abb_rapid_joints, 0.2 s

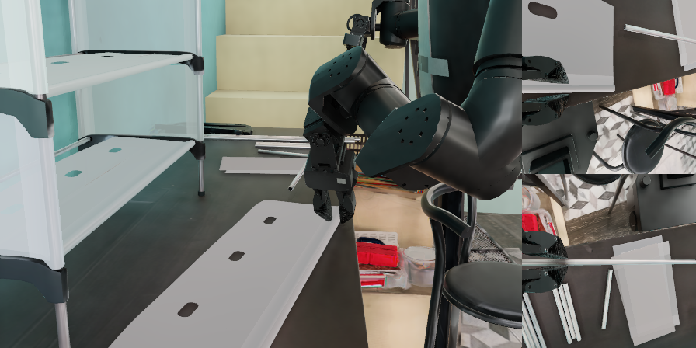R joints 41 -61 -50 -62 8 -41 79, 210 -682 112, 22 18 -96, 97 -18 19, 10. L joints -21 30 -67 -126 -17 60 -56, 219 -78 14, -11 -55 -83, -98 19 1, 16. Camera 246 951 377, 11 -96 -26, -99 -12 1
T_ROB_R: MoveAbsJ [40.9,-60.9,-49.8,-61.9,7.7,-41.2,79.2], vmax, fine, tool0;
T_ROB_R: g_MoveTo 9.5;
T_ROB_L: MoveAbsJ [-21.2,29.7,-66.7,-126.4,-16.7,60.0,-55.7], vmax, fine, tool0;
T_ROB_L: g_MoveTo 15.5;

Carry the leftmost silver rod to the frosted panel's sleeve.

T_ROB_R: MoveAbsJ [39.6,-64.3,-47.6,-59.4,7.0,-46.5,79.2], vmax, fine, tool0;
T_ROB_R: g_MoveTo 0.0;
T_ROB_L: MoveAbsJ [-20.5,31.4,-65.4,-127.6,-16.3,59.1,-55.4], vmax, fine, tool0;
T_ROB_L: g_MoveTo 0.0;
